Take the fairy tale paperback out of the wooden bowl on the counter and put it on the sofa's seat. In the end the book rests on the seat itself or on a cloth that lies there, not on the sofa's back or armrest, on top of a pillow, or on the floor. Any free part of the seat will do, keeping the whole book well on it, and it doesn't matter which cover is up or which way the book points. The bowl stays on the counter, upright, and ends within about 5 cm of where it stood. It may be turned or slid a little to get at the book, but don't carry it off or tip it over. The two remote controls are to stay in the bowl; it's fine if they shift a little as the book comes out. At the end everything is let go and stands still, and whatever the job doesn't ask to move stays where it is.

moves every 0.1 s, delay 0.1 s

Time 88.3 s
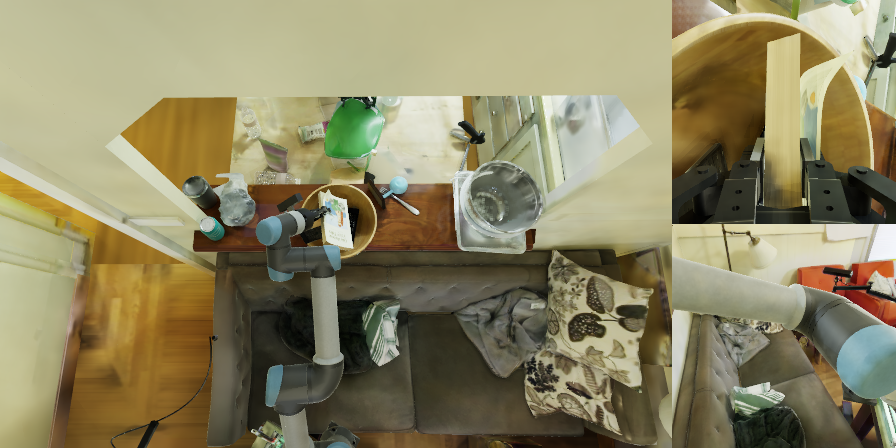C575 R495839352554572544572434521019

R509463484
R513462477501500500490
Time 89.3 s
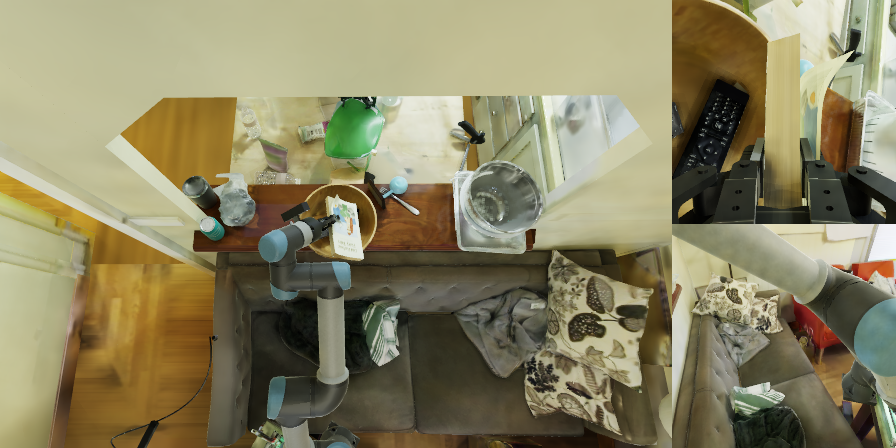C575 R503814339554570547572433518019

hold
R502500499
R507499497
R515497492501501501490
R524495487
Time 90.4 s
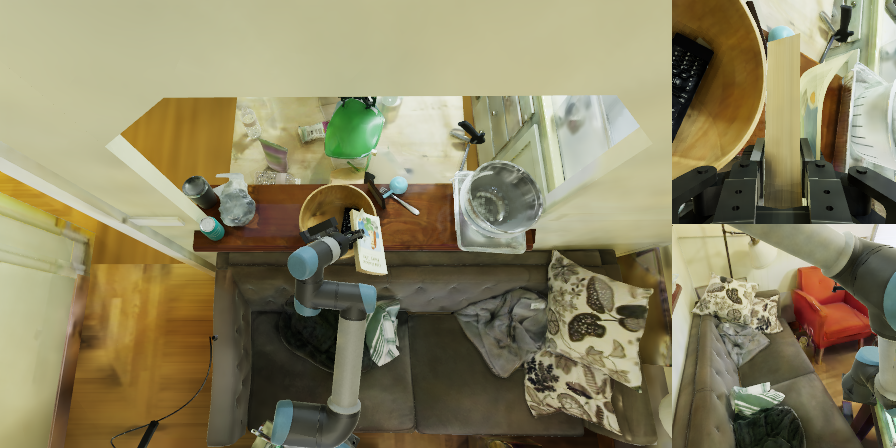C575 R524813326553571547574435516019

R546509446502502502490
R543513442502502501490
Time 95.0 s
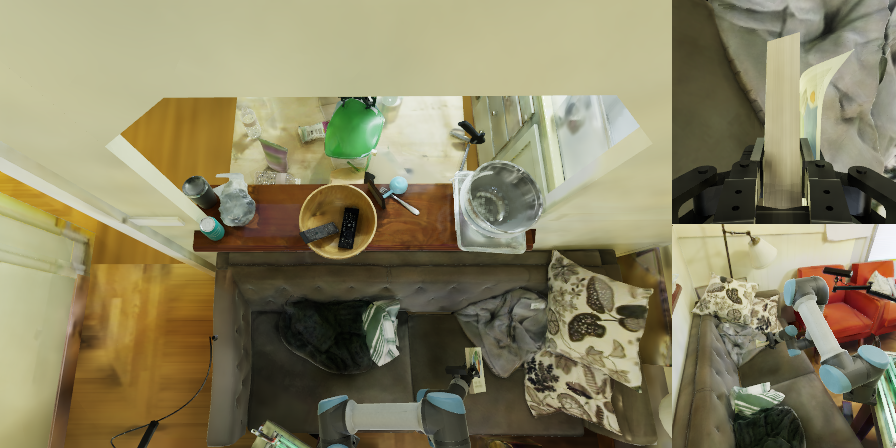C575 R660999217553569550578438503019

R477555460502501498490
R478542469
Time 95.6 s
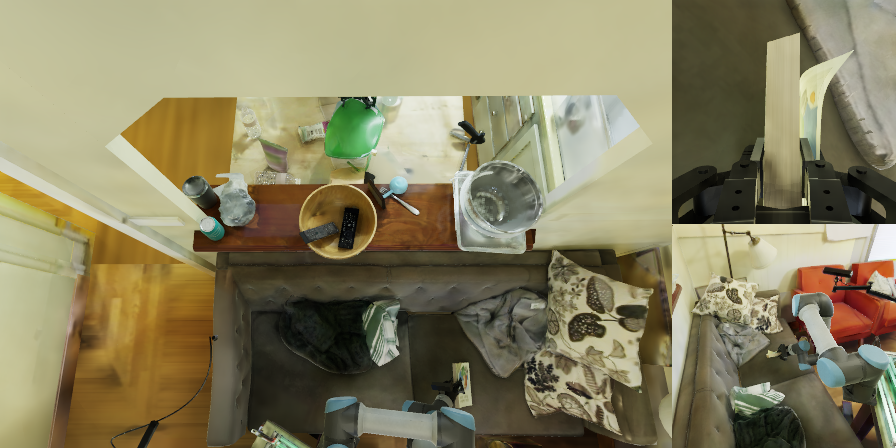C575 R651999201556566551576435500019

R499502500
R499502500
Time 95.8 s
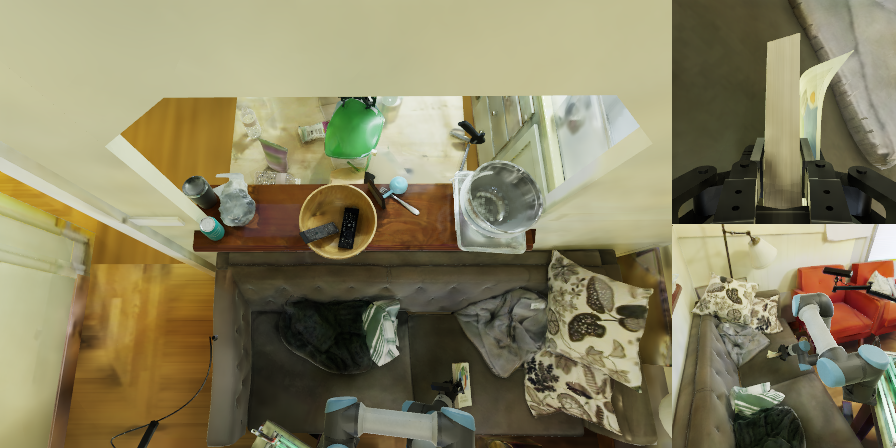C575 R651999201556566551576436500019

hold
hold
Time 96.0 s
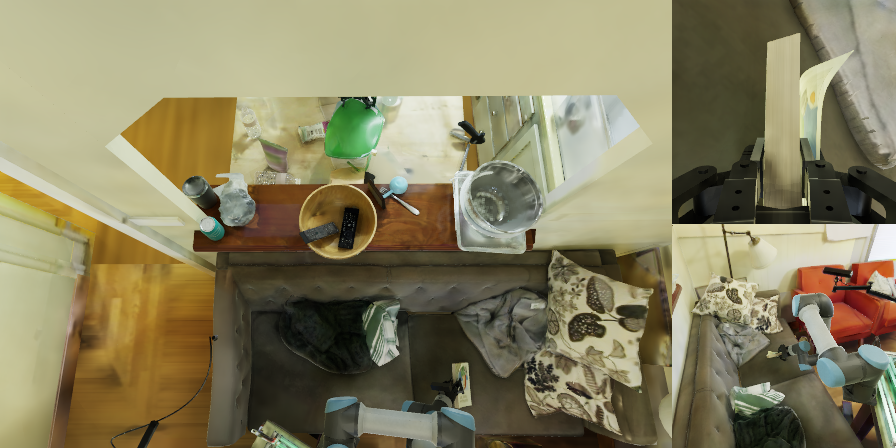C575 R651999201556566551577436500019

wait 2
R500501500
R500502500
R500503500
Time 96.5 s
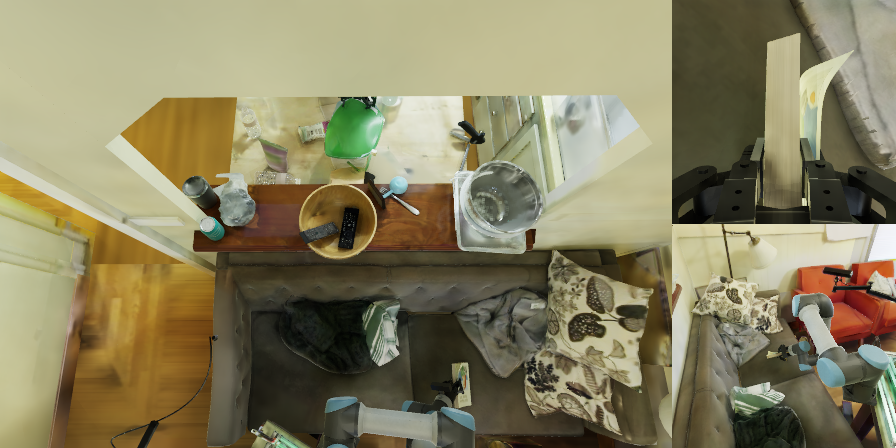C575 R651999201555566551577436500019

R500503500
R500502500
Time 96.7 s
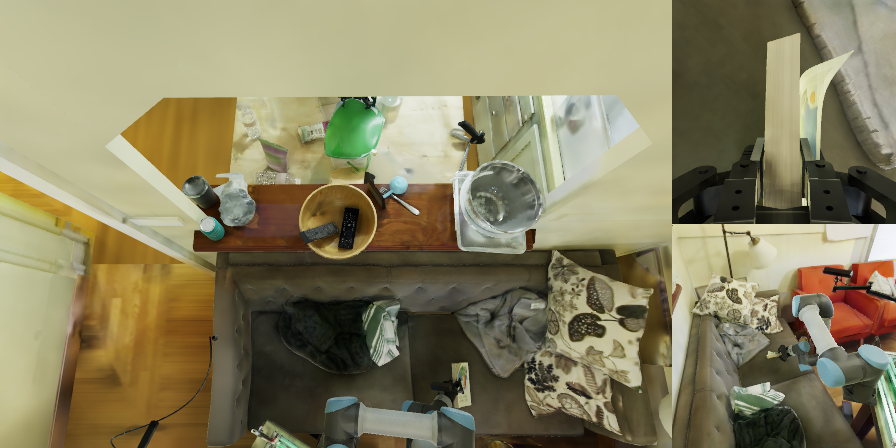C575 R651999201555566551577436500019

R500502500
R500502500
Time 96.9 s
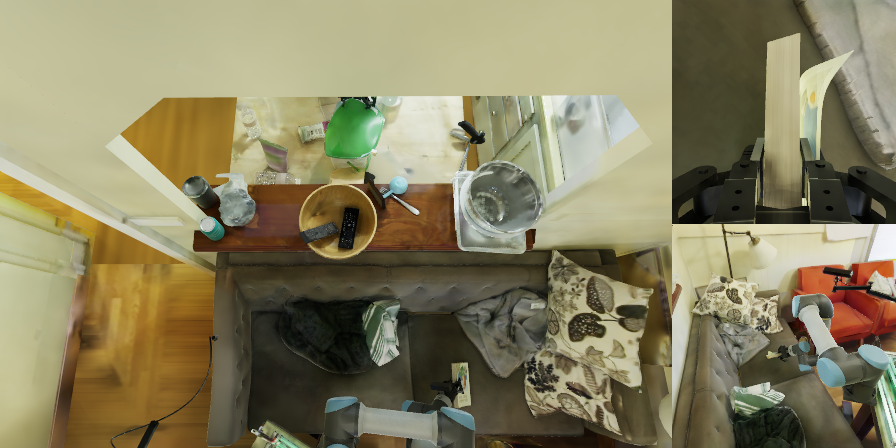C575 R651999201555566551577436500019

R500503500
R500503500
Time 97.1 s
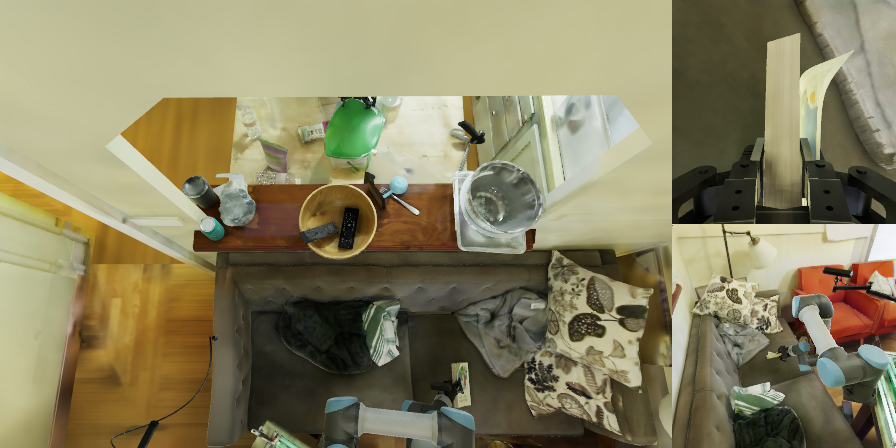C575 R651999201555566551577436500019

R500503500
R500503500
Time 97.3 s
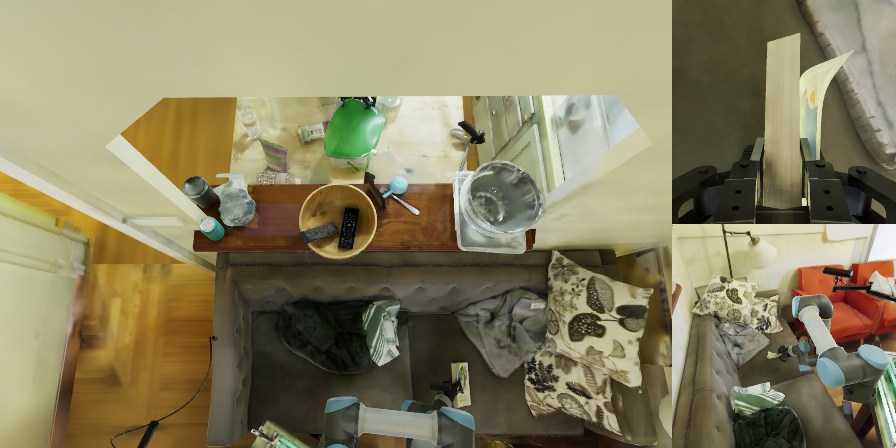C575 R651999201555566551577436500019

R500503500
R500503500
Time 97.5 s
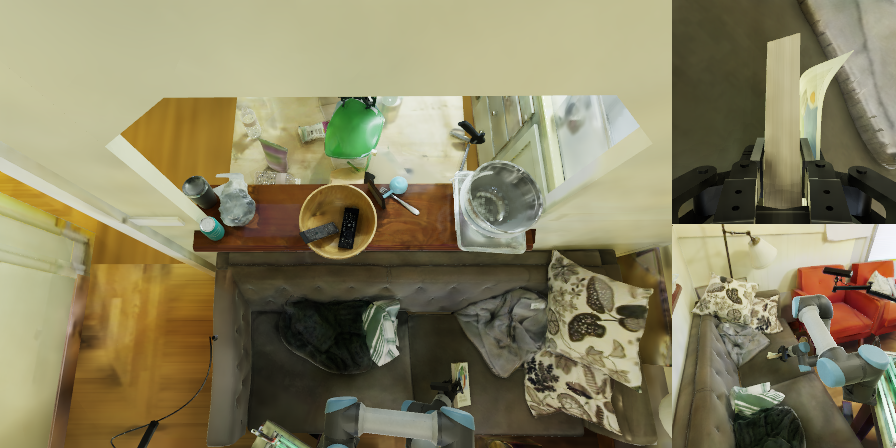C575 R651999201555566551577436500019

R500503500
R500503500
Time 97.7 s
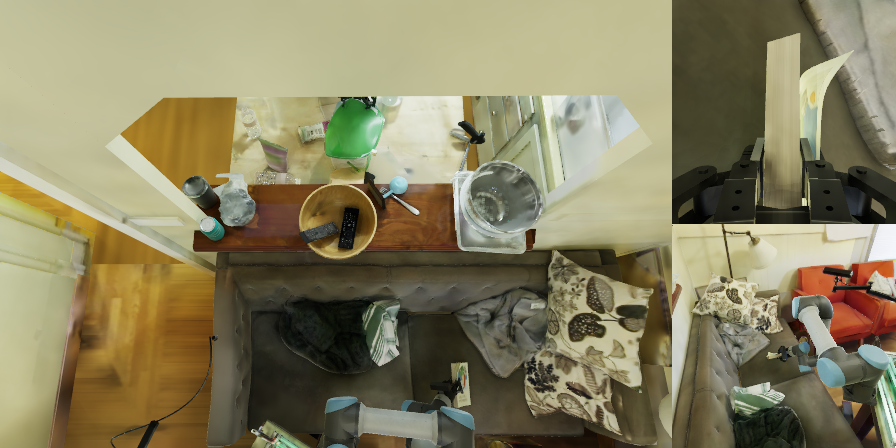C575 R651999201556566551576436500019

R500500500
R500500500
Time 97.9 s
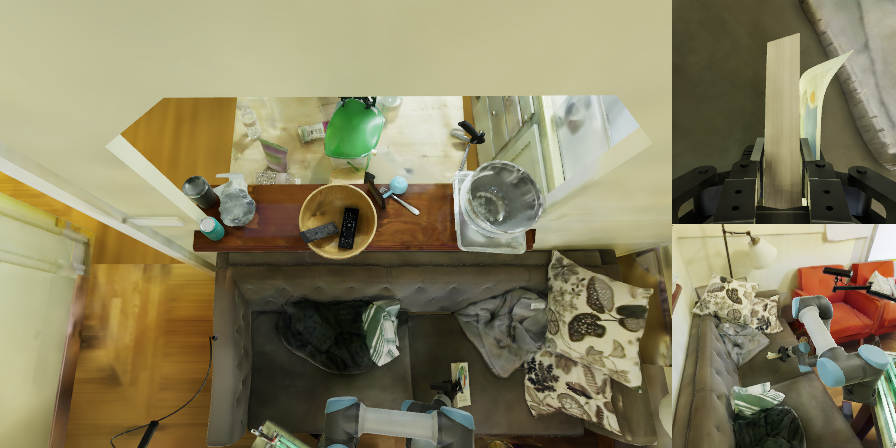C575 R651999201556565551576435500019

hold
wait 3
R499501500500500500524
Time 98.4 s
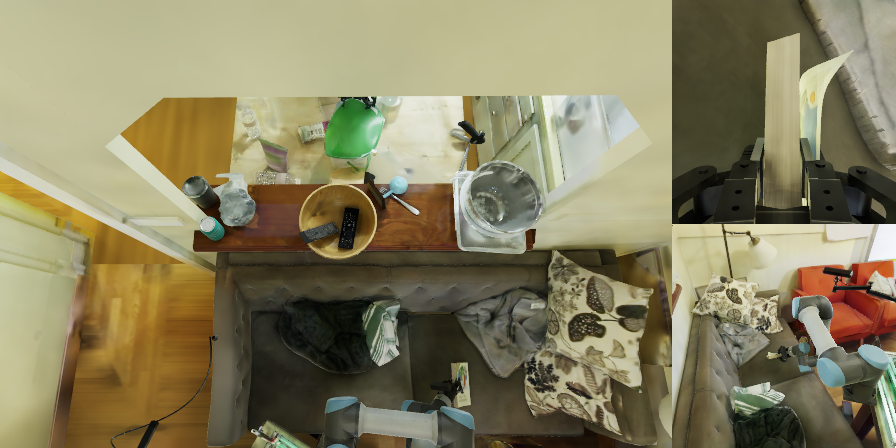C575 R651999201556566551576435500019

R498502500500500500524
R495506500500500500540
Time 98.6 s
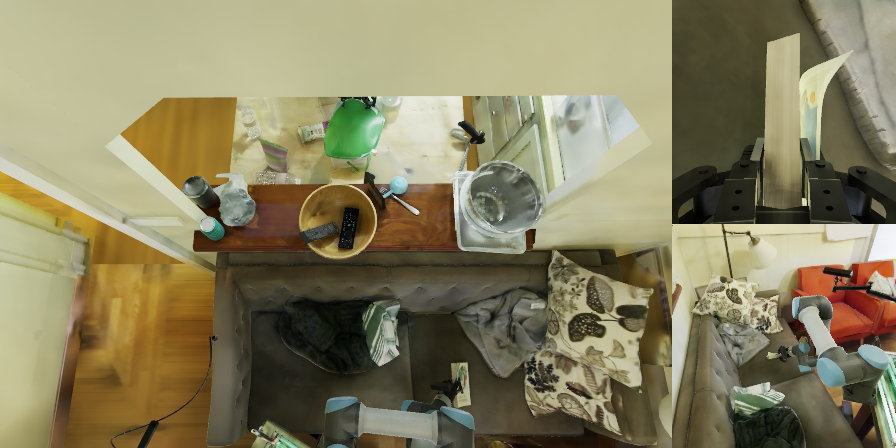C575 R651999201556566551576435500023

R493510500500500500536
R490513500500500500540
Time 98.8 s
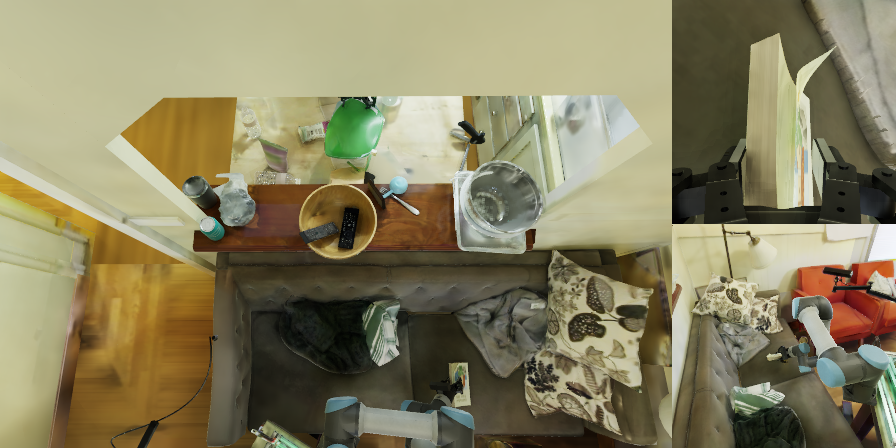C575 R650999201556566551576436500045

R489512500500500500534
R487510500500500500522
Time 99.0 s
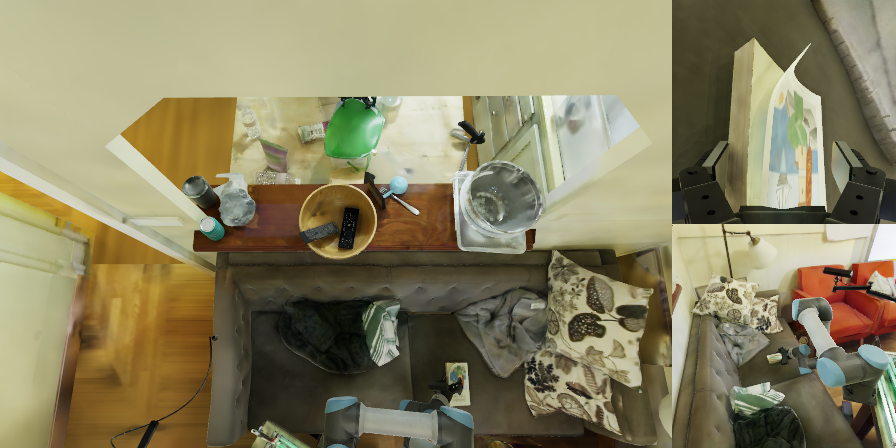C575 R649999201555566551577436500068

R486507500500500500510
R484503500
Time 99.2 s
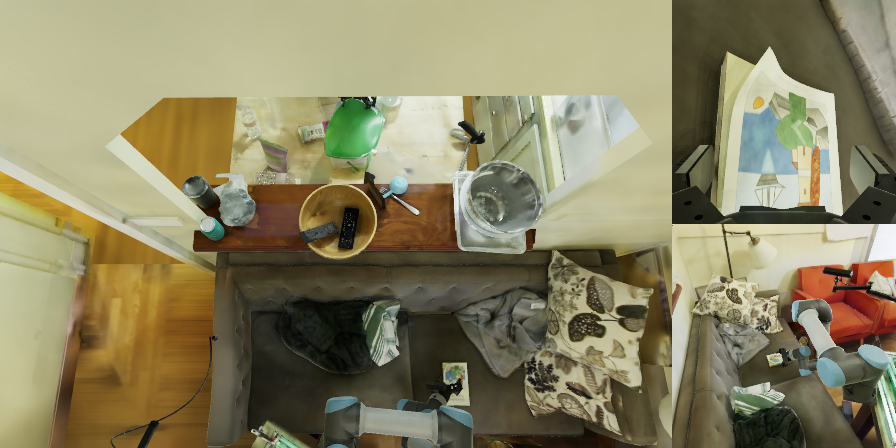C575 R646999201556566551577436500085

R483500500
R488499500
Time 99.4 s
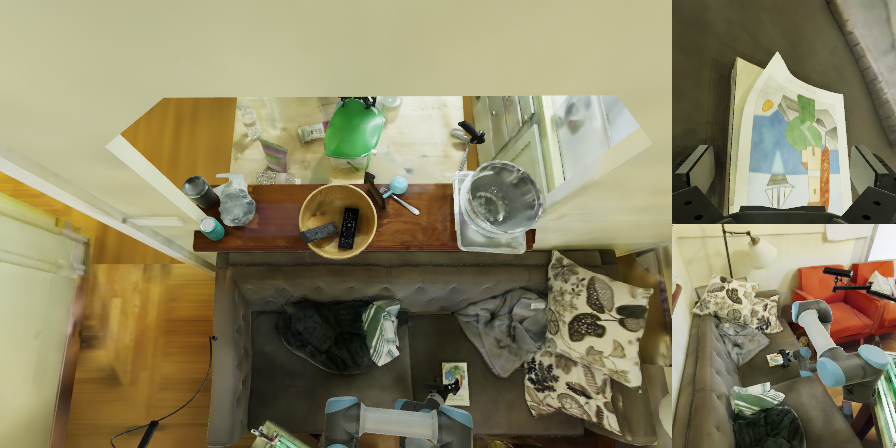C575 R644999201556566551577436500085

R483481500
R476463500
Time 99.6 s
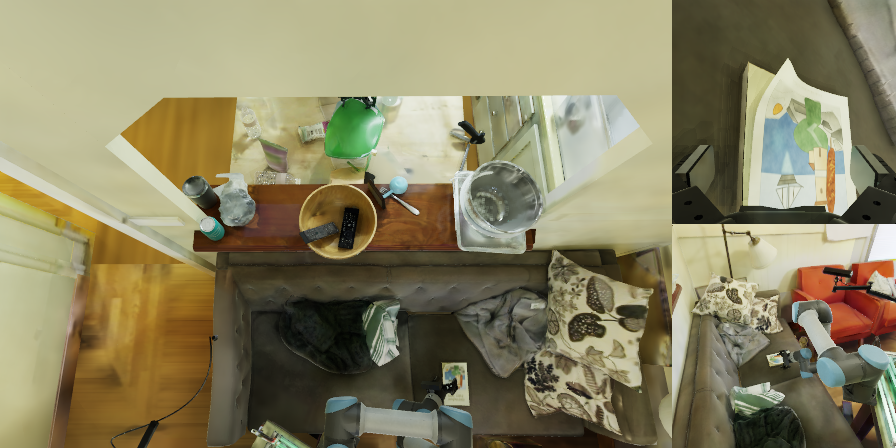C575 R642999201556566551577436500085

R470443500
R474438500
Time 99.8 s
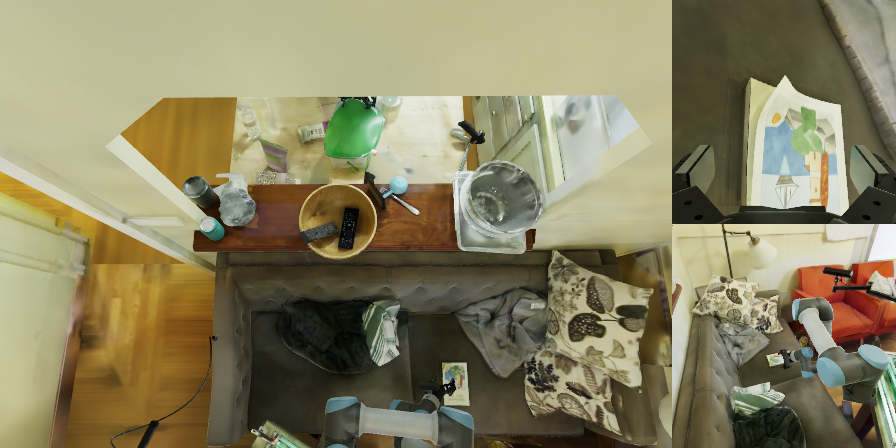C575 R637999201555566551577436499085

R478435500
R480435500
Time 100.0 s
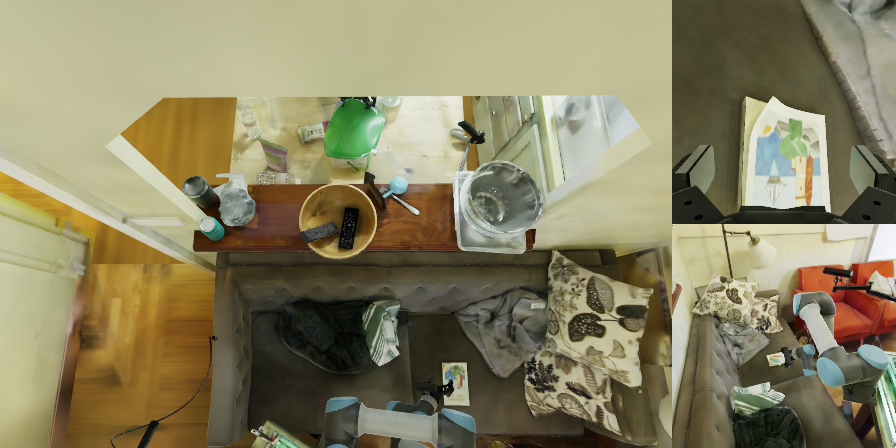C575 R632999201555566551577436499085

R488457499
R495479499
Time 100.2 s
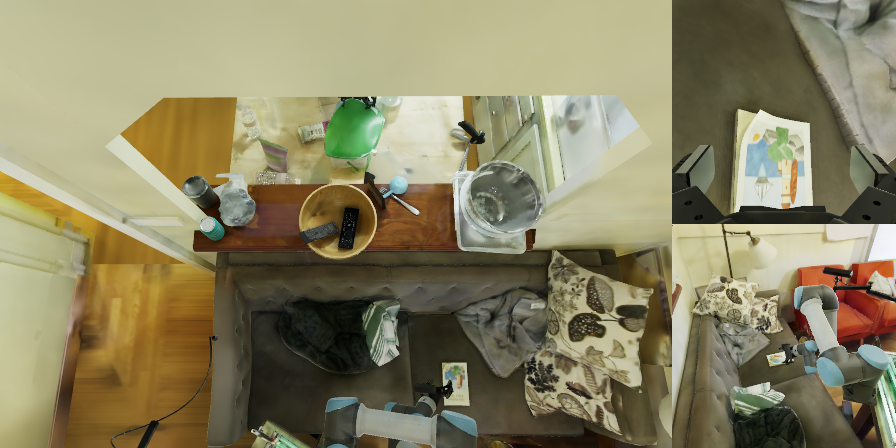C575 R628999201555566551577436499085

R501498499
hold
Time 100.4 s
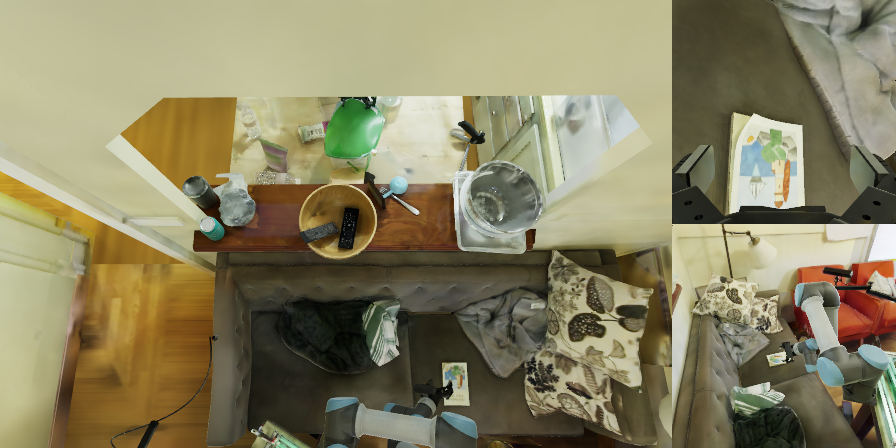C575 R628999201555566551577436500085

hold
hold
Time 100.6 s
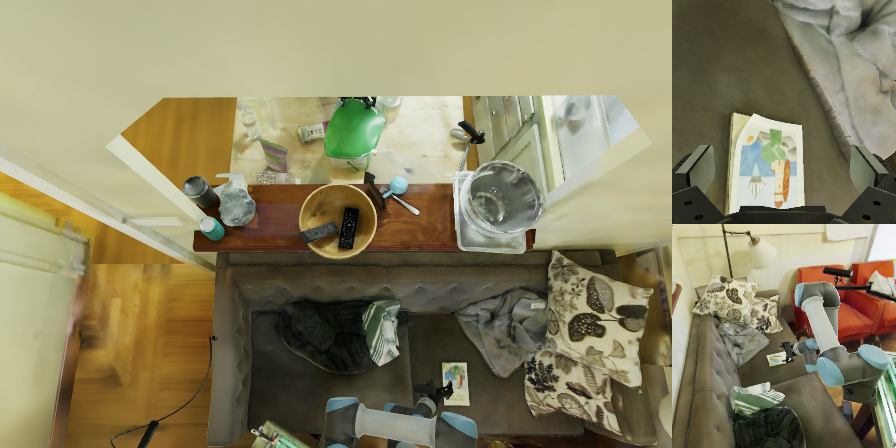C575 R628999201555566551577436500085

hold
hold
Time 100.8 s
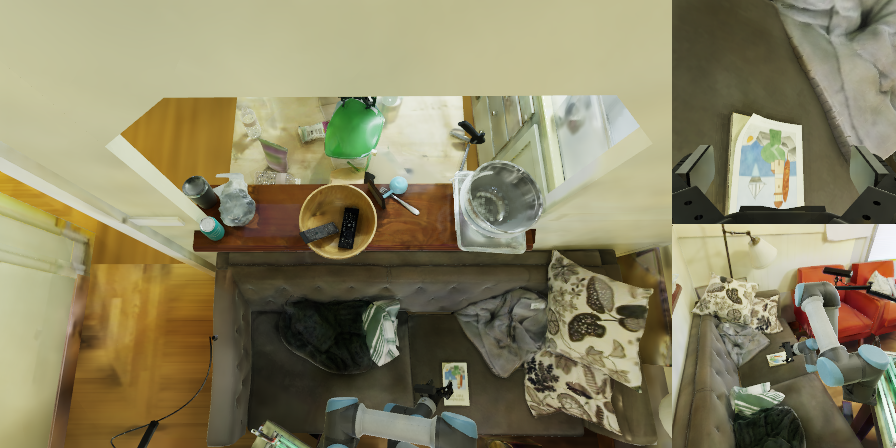C575 R628999201555566551577436500085

hold
hold
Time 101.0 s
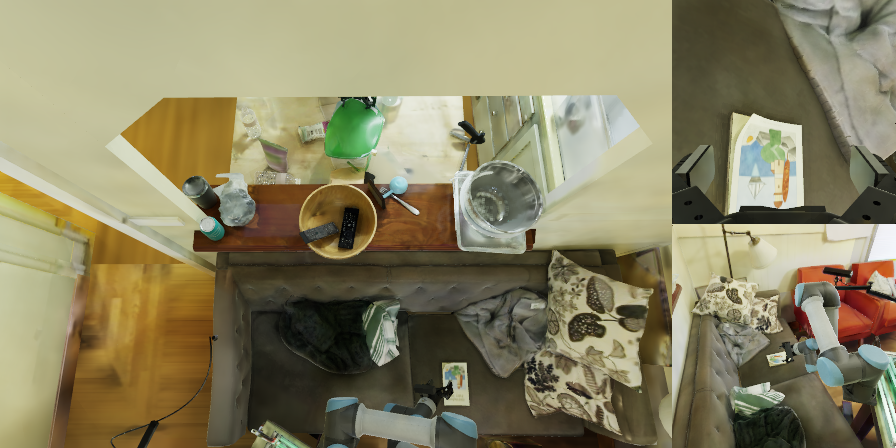C575 R628999201555566551577436500085

hold
hold
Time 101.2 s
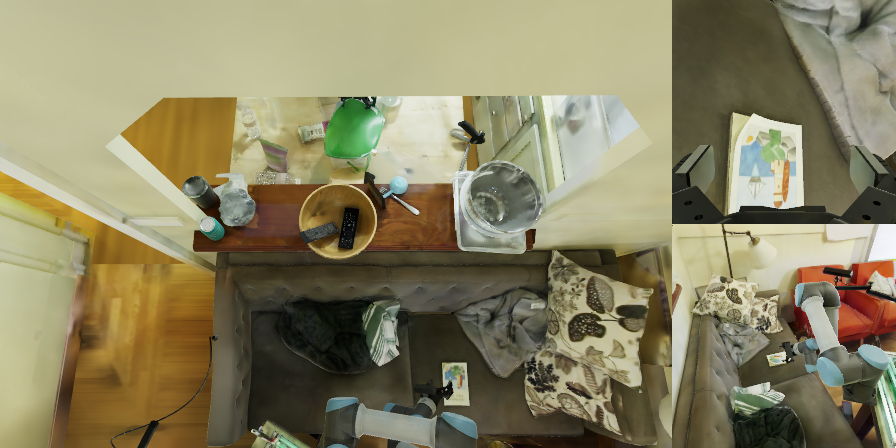C575 R628999201555566551577436500085

hold
hold
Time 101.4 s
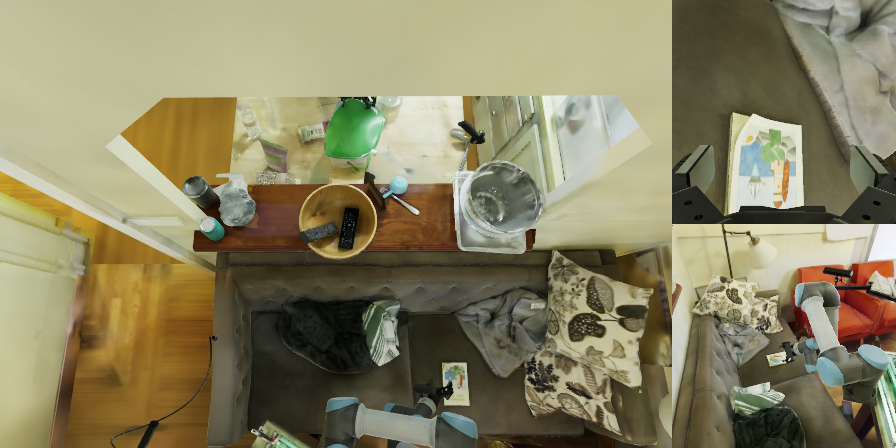C575 R628999201555566551577436500085

done
